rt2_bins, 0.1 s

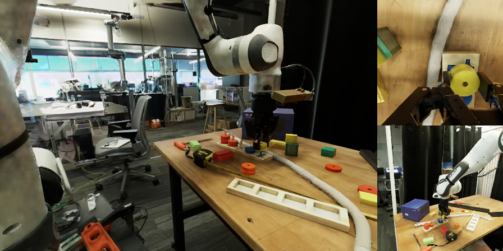R 604 -14 47, 1 0 -100, -99 13 -1, 36. Camera 63 -302 246, 62 75 -22, 76 -65 -3

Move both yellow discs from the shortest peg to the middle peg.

0 129 139 132 128 128 128 255
